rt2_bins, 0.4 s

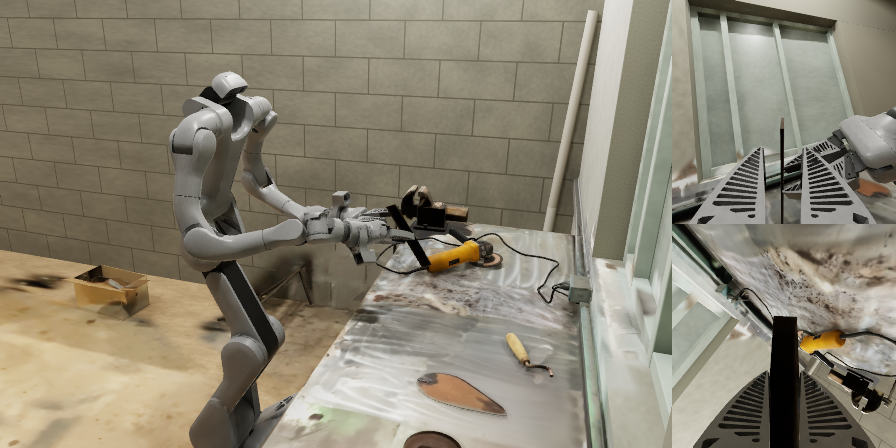R 579 44 226, 60 75 -28, -74 39 -54, 38. L 508 77 278, 90 -37 24, -33 -93 -18, 49. Camera 956 -1673 911, -32 88 -34, 94 34 0

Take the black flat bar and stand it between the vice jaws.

0 128 127 128 127 128 128 255 140 123 131 128 128 128 149
